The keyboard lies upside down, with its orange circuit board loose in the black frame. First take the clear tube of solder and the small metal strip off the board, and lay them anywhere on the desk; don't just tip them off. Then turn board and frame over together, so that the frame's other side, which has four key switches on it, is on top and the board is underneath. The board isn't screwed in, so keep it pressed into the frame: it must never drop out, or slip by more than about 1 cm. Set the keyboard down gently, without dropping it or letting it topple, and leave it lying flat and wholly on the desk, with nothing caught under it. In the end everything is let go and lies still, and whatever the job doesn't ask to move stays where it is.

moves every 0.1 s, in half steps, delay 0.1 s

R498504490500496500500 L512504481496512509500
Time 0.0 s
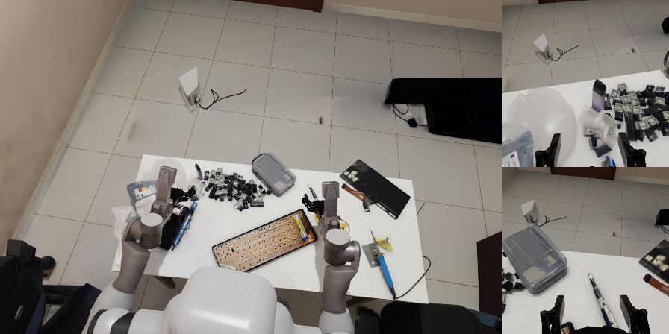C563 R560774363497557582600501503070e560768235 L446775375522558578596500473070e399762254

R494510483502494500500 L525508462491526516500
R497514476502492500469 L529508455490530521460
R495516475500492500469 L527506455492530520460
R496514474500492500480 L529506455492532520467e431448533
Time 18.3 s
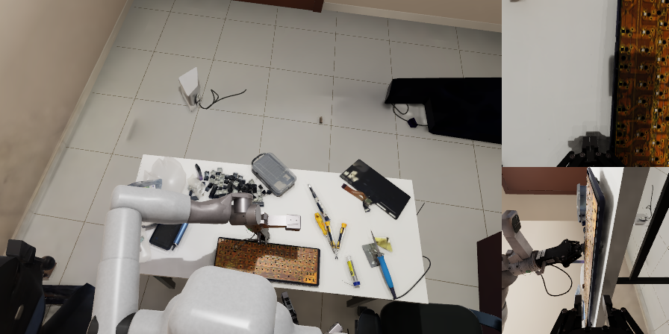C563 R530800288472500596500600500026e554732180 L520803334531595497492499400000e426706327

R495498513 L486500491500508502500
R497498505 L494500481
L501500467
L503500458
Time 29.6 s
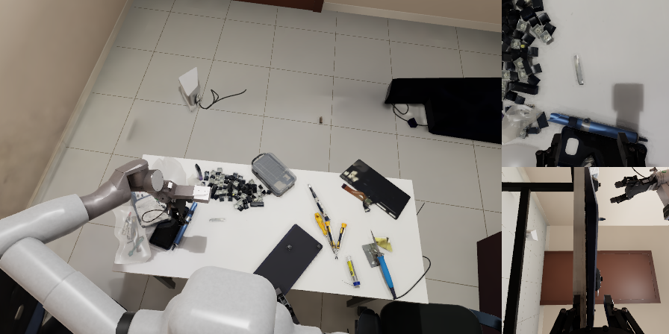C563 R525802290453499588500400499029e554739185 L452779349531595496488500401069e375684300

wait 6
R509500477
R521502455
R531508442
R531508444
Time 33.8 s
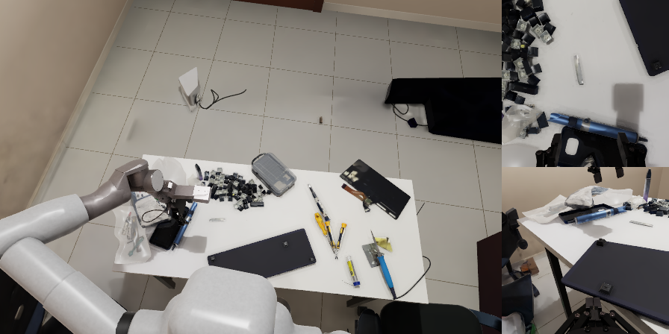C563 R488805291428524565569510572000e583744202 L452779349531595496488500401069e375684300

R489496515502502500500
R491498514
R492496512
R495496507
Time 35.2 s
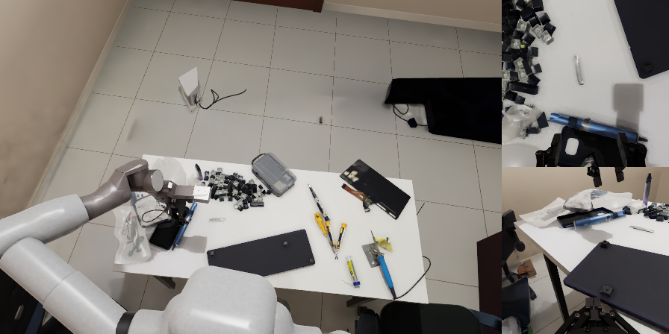C563 R486803294429524567570508571000e582745202 L452779349531595496488500401069e375685300

R538476498498510490500
R563496507497516484500
R572506513494518481500
R566504510494518483500
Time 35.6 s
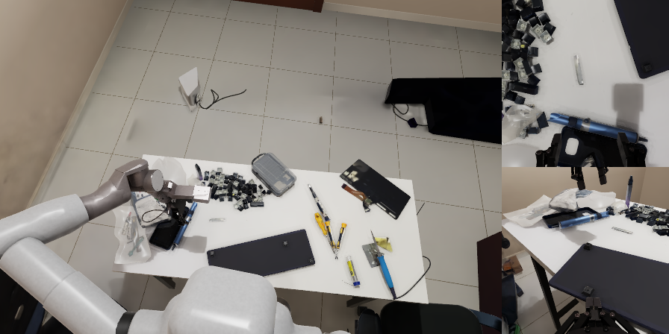C563 R494800296438530572576503565000e585740199 L452779349531595496488500401069e375685300

R542502505497512488500
R516508499497504497500
R504514501
R501512506
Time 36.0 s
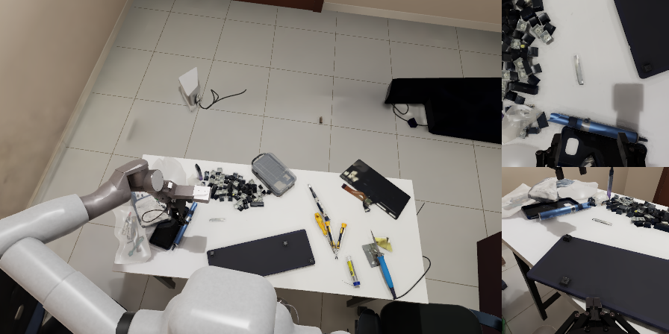C563 R501800297445535575581500559000e586737198 L452779349531595496488500401069e375685300

R499506513
R492502518
R488502519
R491502514
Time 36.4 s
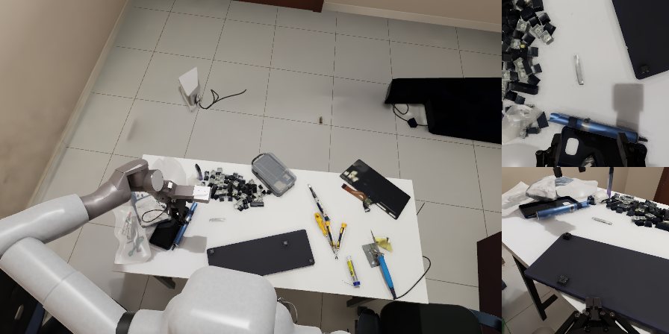C563 R500801300445536575581500559000e585739198 L452779349531595496488500401069e375685300

R492502512
R492504510
R492502512
R495502507
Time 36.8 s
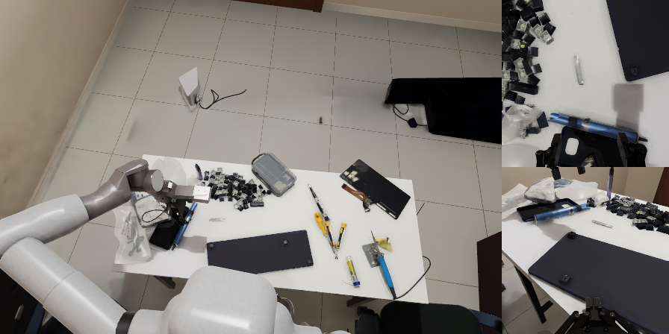C563 R498801303445535575581500559000e583742199 L452779349531595496488500401069e375685300

R495502507
R494504510
R492502512
R495502507
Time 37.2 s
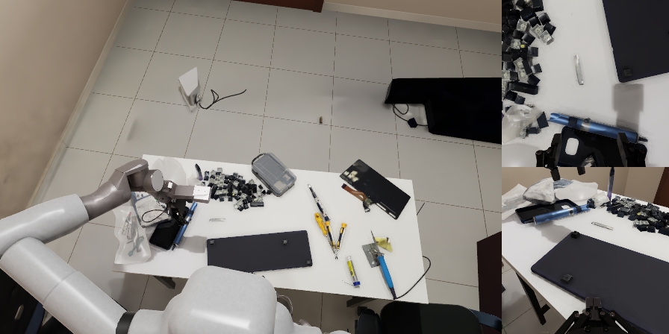C563 R497801305445535575581500559000e582743200 L452779349531595496488500401069e375685300

hold
R500504498
R500504498
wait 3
R512484487
R521466475
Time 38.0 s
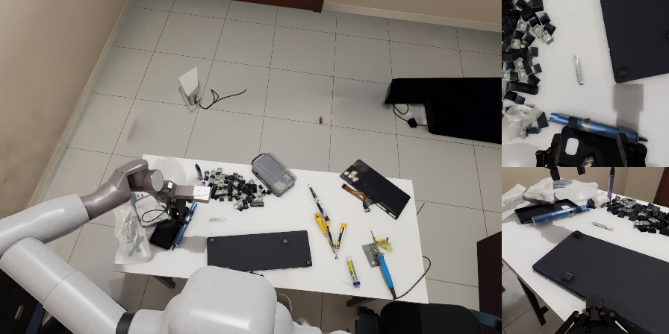C563 R497801305445535575581500559000e582743200 L452779349531595496488500401069e375685300

R545450470500500498540
R562440472500500500540
R571434479500498500540
R573436478500498498540
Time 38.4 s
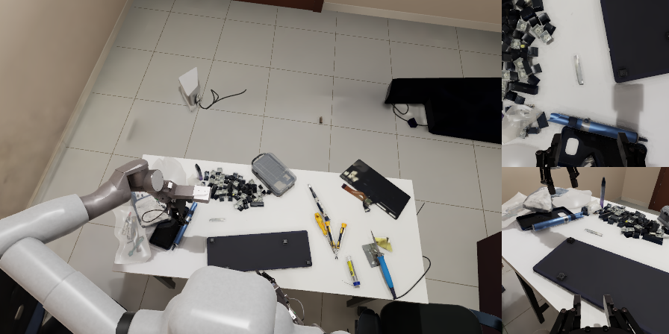C563 R506790301445535576581500559035e591732198 L452779349531595496488500401069e375685300

R544462484500498498528
R510490488498498498515
R499500496
hold
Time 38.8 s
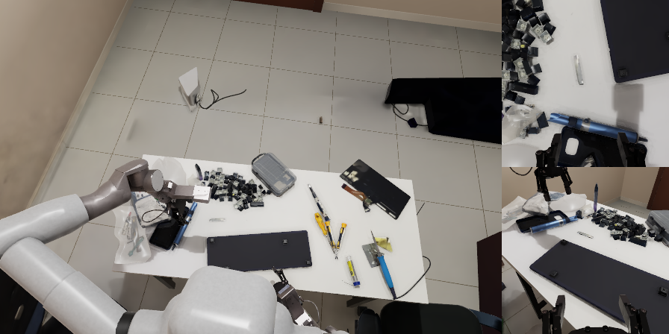C563 R514784299445536575581499559069e600720200 L452779349531595496488500401069e375685300

hold
hold
hold
hold
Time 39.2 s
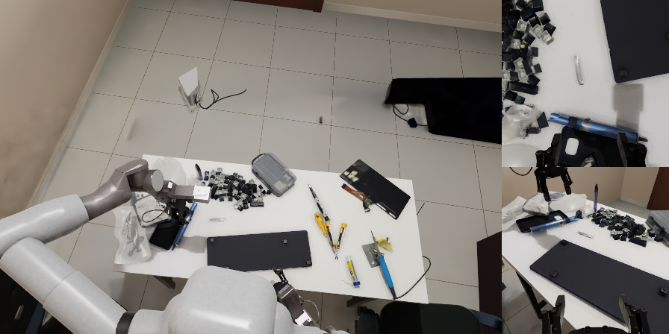C563 R514784299445536575581499559069e600720200 L452779349531595496488500401069e375685300

hold
hold
hold
hold
